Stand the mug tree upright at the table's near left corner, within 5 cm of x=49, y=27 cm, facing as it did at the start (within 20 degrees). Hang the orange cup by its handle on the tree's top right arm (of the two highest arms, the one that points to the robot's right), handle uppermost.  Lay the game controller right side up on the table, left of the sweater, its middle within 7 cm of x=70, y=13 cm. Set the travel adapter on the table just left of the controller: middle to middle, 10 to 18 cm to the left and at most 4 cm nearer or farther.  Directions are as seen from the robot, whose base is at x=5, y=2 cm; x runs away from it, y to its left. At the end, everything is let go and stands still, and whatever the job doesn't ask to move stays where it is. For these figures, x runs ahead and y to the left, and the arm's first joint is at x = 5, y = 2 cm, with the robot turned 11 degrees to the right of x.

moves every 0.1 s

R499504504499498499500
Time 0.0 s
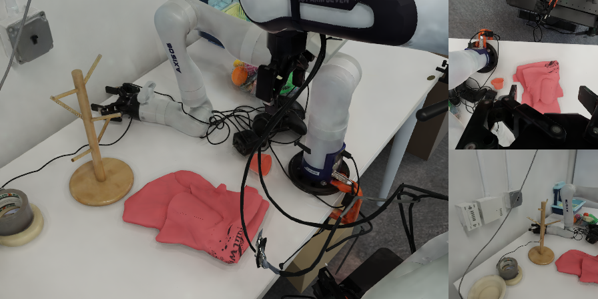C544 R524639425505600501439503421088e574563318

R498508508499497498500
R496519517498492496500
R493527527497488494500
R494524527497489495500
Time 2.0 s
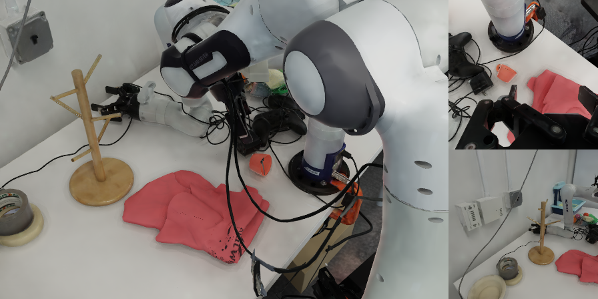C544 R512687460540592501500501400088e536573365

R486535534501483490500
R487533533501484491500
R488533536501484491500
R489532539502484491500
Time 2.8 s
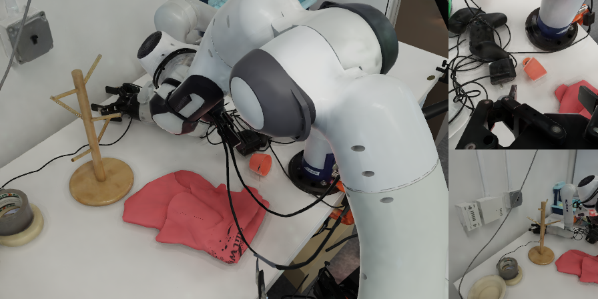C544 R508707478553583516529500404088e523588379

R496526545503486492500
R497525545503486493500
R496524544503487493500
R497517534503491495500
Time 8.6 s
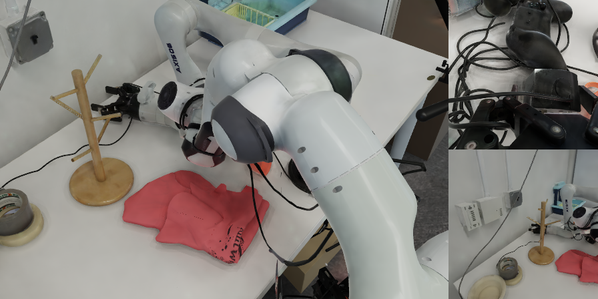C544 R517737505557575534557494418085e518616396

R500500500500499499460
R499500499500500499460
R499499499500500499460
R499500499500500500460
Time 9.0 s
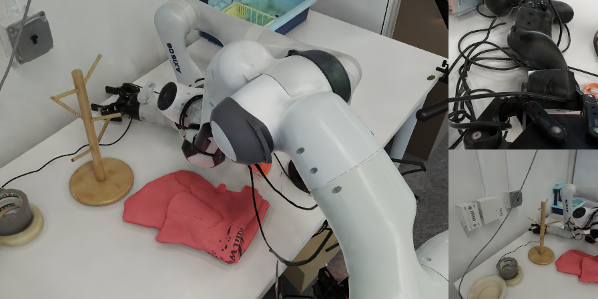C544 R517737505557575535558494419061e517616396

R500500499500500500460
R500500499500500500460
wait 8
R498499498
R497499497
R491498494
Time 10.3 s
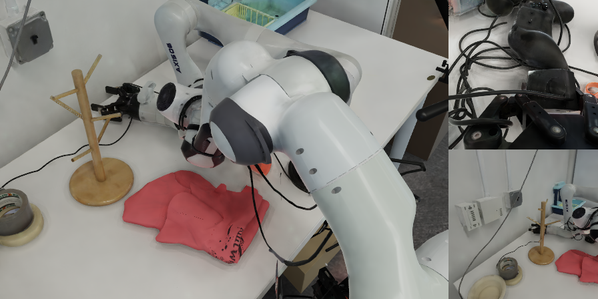C544 R516737505557574535558494419061e517616395

R486498490
R479496485
R475493480
R474484472
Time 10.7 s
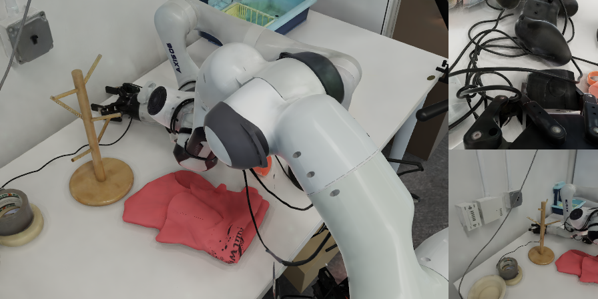C544 R509737502556574537561494421061e514616393

R474476465500503500490
R479460458500502501490
R484447453499501501490
R490440449499498501490
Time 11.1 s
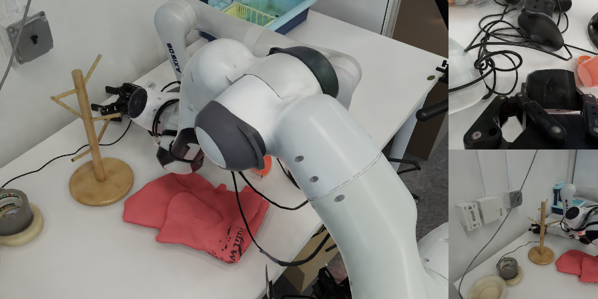C544 R501732496555574539562495422061e511611388

R494437447499495501490
R492449446500493500490
R488461446500493501490
R487474452500494501490
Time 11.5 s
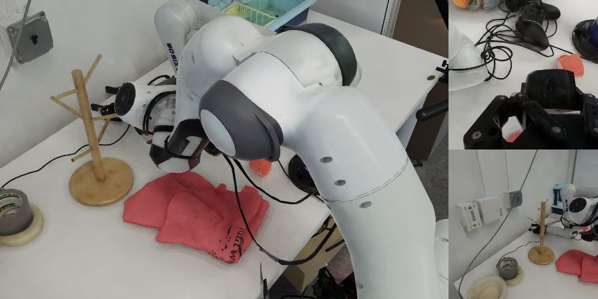C544 R495717485553574543567494426061e513596379

R481484455500493501490
R477489459500493502490
R473492460501493502490
R481492471501495502490
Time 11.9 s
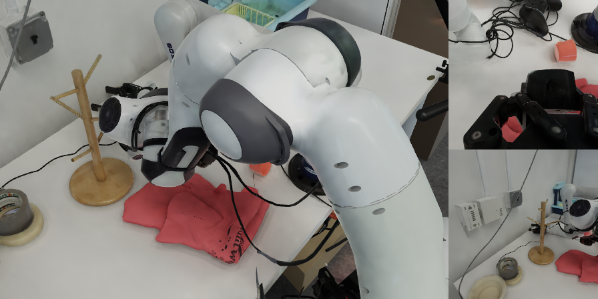C544 R487715473549574546573494432061e513590372

R480491471501495502490
R478490471501494502490
R473490467501493502490
R480490473501495502490
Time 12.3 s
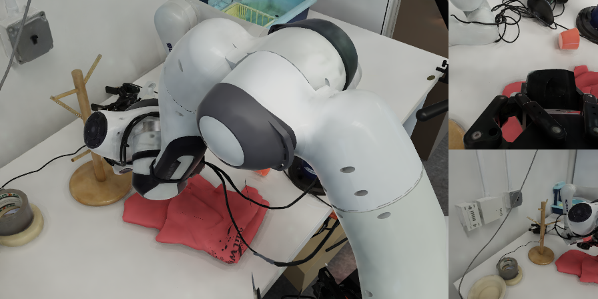C544 R479715465545574549578494437061e512589369

R479490472502495502490
R478490471502495502490
R474490467502494502490
R481490474501495502490
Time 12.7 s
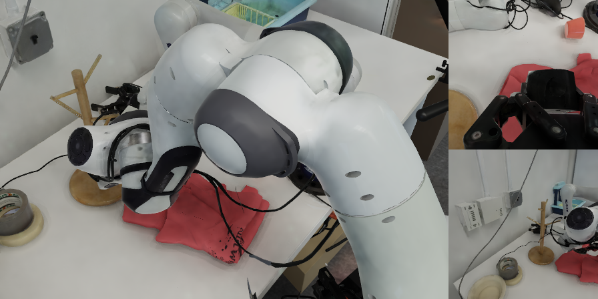C544 R469716456541575553582495443061e511588365

R480489473501495502490
R478489472502495501490
R474489469502494501490
R471491466502493501490
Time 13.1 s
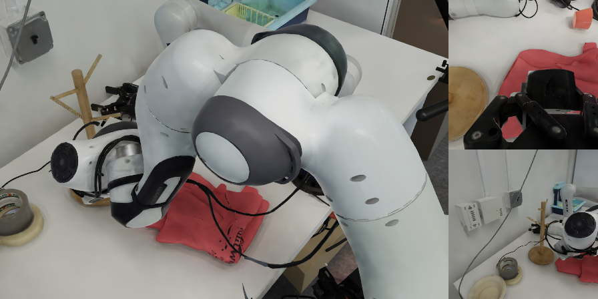C544 R462716449537575555586496449061e509587362

R471491465502493501490
R472491466502493501490
R473492467502494501490
R472493467502494501490
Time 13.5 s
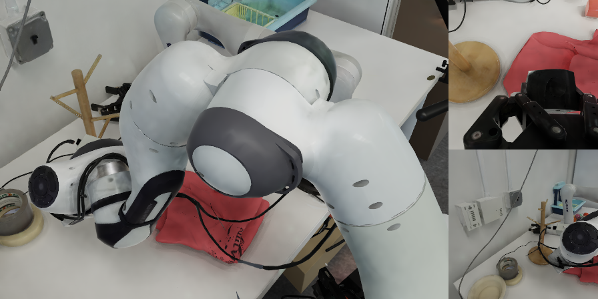C544 R449717438530576558591497458061e507587358

R472493468503494501490
R481492478503496500490
R480493479503496500490
R477495479503495500490
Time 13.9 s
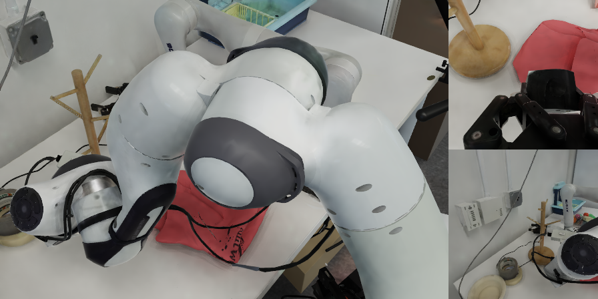C544 R442717429525576560593497464061e505587355

R471496475503494501490
R476496482503496501490
R473498481503496501490
R471499480503496500490
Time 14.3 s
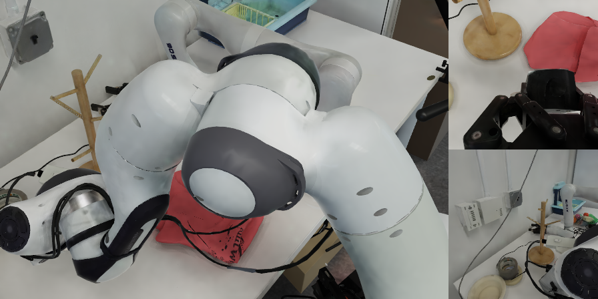C544 R435718422521576562595498470061e504588353

R466500476503495500490
R473499483503496500490
R472499481503496500490
R470500480503495501490
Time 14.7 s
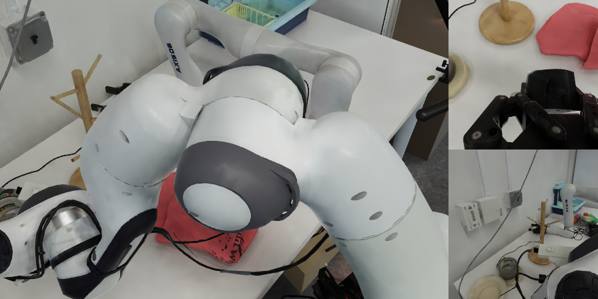C544 R427719414516576563597498477061e501590350

R466500477503494501490
R473499483503496501490
R472502483503497500490
R470506482503498500490
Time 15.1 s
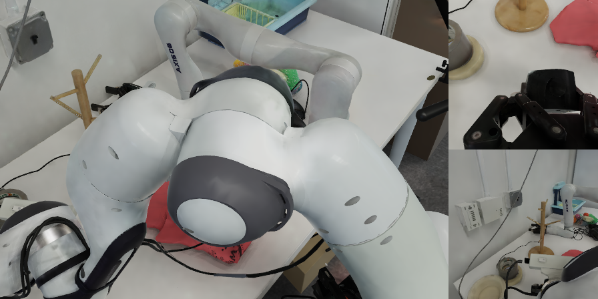C544 R418721406511576564599499484061e498593348

R467508481503498501490
R465515479503498501490
R466518481
R469519484
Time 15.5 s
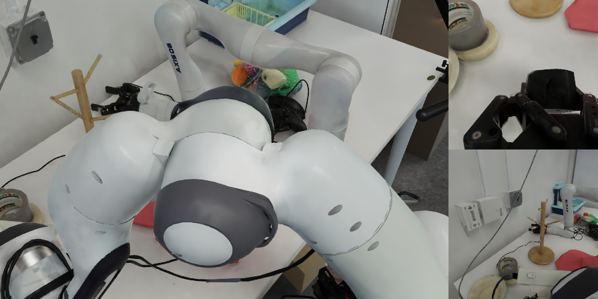C544 R410725399509576565599500487061e494598346

R474519490
R480518494502502500490
R484516497502503500490
R488511499501503500490
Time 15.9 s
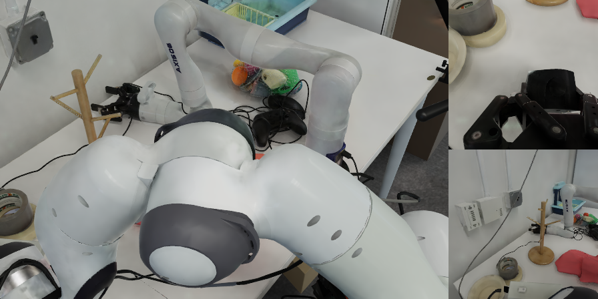C544 R404732395508575565599499489061e489606345

R491509500501503501490
R494506500501503501490
R496506501501503501490
R496505500501503501490
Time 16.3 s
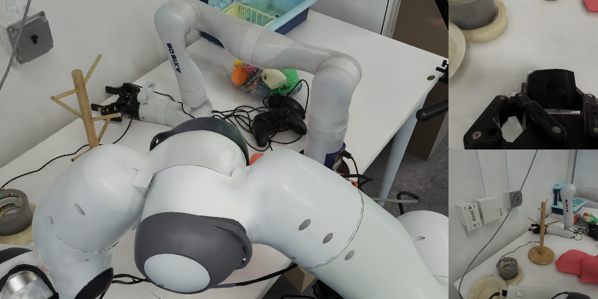C544 R403735395508575565599499489061e487609345

R497505500501503501490
R497504500501503501490
R497502501501503501490
R496500501501503501490
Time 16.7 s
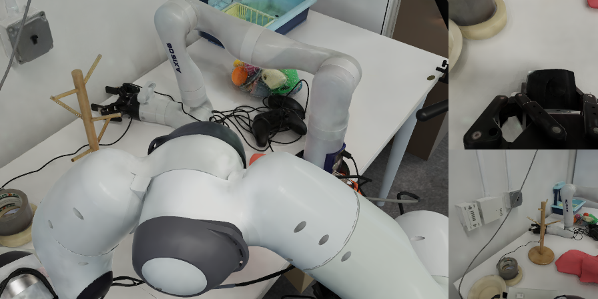C544 R403738395509575565599499488061e487610345

R496498501501503501490
R497498501501503501490
R498498501501503501490
R499498500501503501490
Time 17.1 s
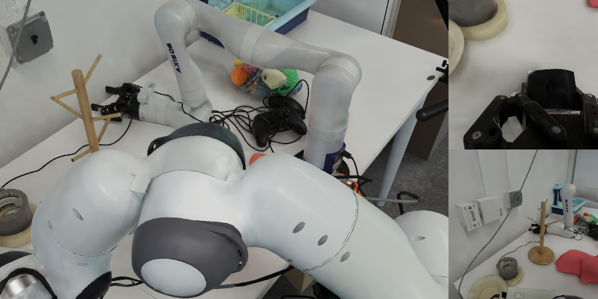C544 R402738395509575565599499488061e486611345

hold
R499499500
R500499500501501500527
R500500500500500500527
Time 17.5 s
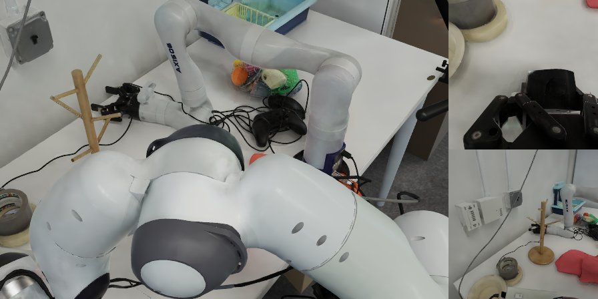C544 R402737395510574566599500486065e486611345

R501500500500500500527
R501501500500500500519
R501501500500500500511
hold
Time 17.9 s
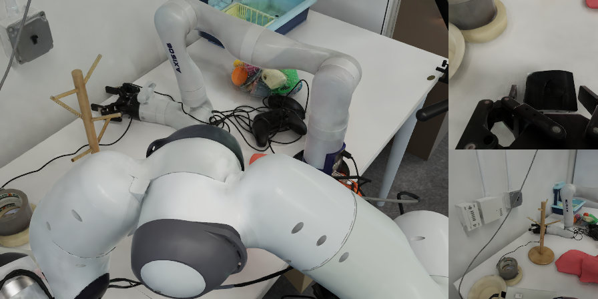C544 R402737395510574566599500486088e486611345

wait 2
R500495499
R500490499
R500475497
R501460496
R507448503
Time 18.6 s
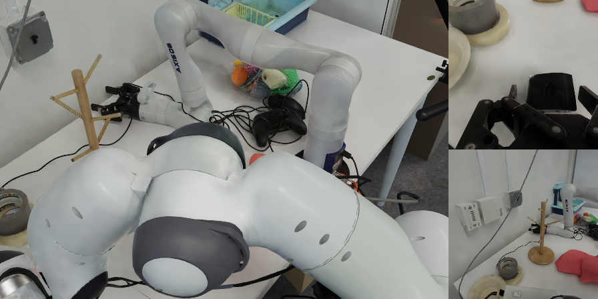C544 R400732395509574567599501485088e487609345

R514442509500501499500
R525450520499503498500
R533460527499504497500
R536470530498504497500
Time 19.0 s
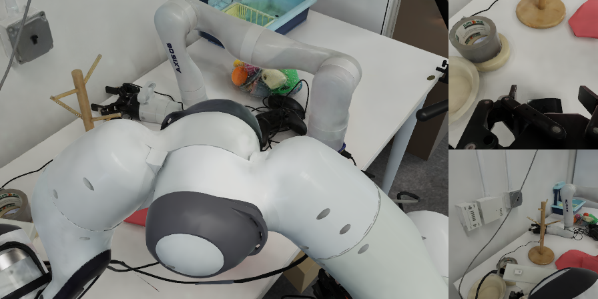C544 R403719402511572568598502482088e492601346

R537476532498504497500
R537477533499504498500
R536477533499504498500
R528482522498502498500
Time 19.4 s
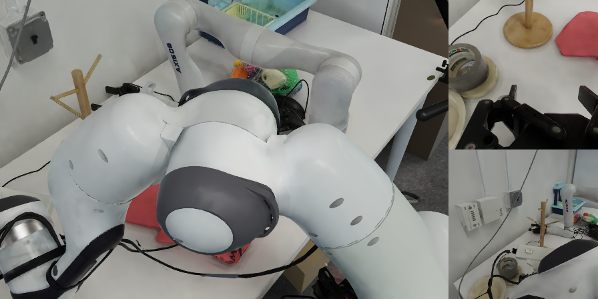C544 R410714412516571569597502476088e495597349

R528483522498502499500
R530484524498503499500
R533484529499503499500
R527487521
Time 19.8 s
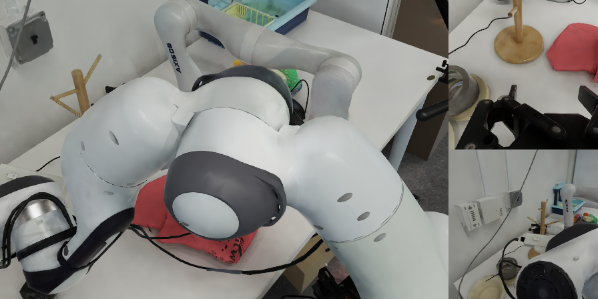C544 R418709422520570569596501471088e498594351

R529490521498502499500
R531493522498502499500
R535494527498502500500
R529495521
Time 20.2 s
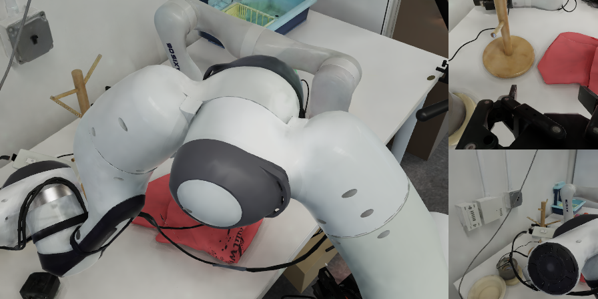C544 R426708429525569568594500466088e501592353

R531496522498501500500
R533496523499501500500
R536496526500502500500
R529496521
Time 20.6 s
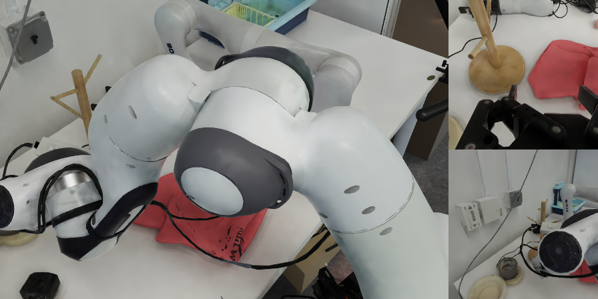C544 R434709436528568567593499462088e502591355

R530497522500501501500
R532497523500501501500
R536497527500502502500
R529496520
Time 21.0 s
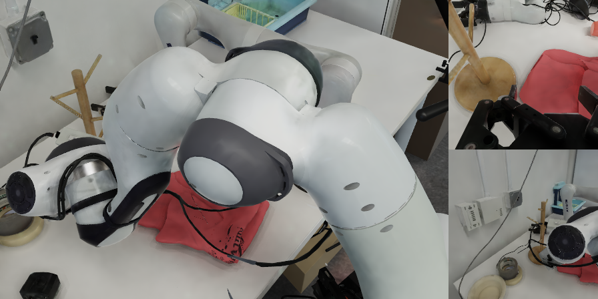C544 R443709444532567567591498459088e504590358

R530496521500502502500
R532496522501502502500
R535497526501503502500
R528497520
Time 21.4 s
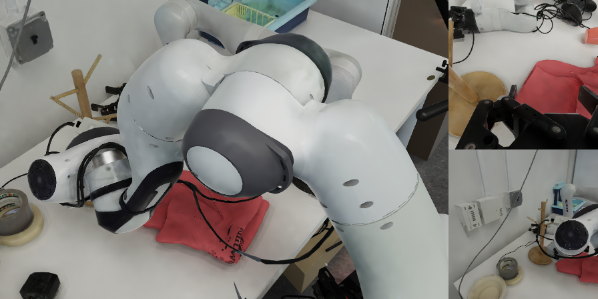C544 R453710453535566566589499454088e506589361

R529497521500502502500
R530497523500502502500
R534498526501502501500
R527498520
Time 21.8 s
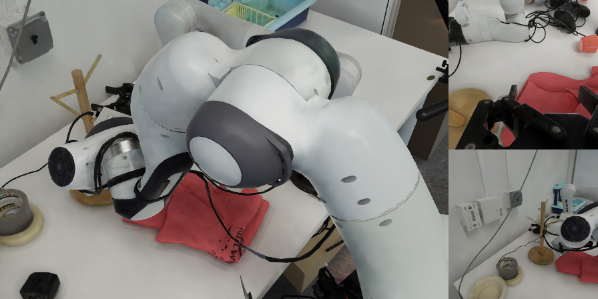C544 R462710461538565566587499451088e508589364

R528499522500502502500
R529500523500502502500
R533501528501503502500
R526501522
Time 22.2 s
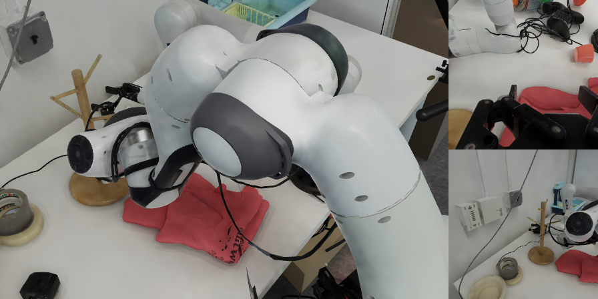C544 R471710468542564565585499447088e510589366

R527503523500502501500
R528504525500502501500
R531504529501503501500
R524503524
